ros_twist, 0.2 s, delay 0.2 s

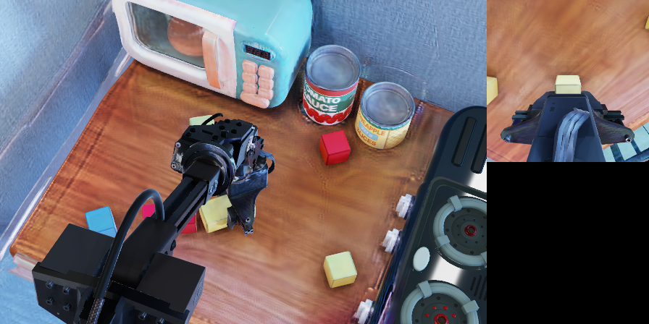R 336 45 39, 0 -1 -100, -68 -73 0, 28. Camera 15 -130 862, 41 21 -89, 45 -89 0

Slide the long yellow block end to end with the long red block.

twist: {linear: {x: -0.007, y: 0.015, z: -0.025}, angular: {x: 0.01, y: 0.04, z: -0.30}}
gripper: {position: 0.000}
